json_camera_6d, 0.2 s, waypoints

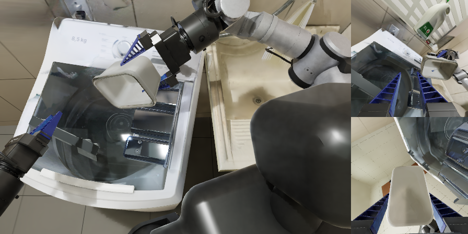R -104 -103 572, -85 51 13, 47 63 62, 92. L -297 -1 543, 28 -77 57, 77 -18 -62, 45. Camera 988, 2 -40 -92
{"right": {"position": [-0.104, -0.103, 0.572], "rotation": [-0.237, -0.591, 0.771, 0.468, 0.626, 0.624], "gripper": 0.092}, "left": {"position": [-0.297, -0.001, 0.543], "rotation": [-0.577, -0.609, -0.544, 0.767, -0.176, -0.617], "gripper": 0.045}}

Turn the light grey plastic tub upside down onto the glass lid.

{"right": {"position": [-0.126, -0.124, 0.581], "rotation": [-0.340, -0.800, 0.495, 0.482, 0.303, 0.822], "gripper": 0.052}, "left": {"position": [-0.360, -0.016, 0.540], "rotation": [-0.576, -0.673, -0.463, 0.779, -0.280, -0.561], "gripper": 0.046}}
